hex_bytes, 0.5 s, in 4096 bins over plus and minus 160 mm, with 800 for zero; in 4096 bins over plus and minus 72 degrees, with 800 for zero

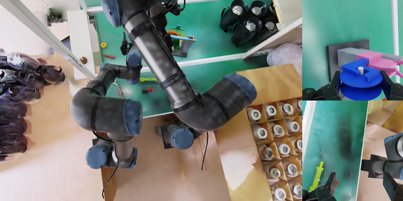R 129 616 349, 45 80 -40, 30 -55 -78, 71. L -1 882 526, 9 71 70, 9 -71 70, 60. Camera 994, 8 99 15, 100 -8 0

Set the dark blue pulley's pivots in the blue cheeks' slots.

80080080080080080031B7F68078018008008001DB
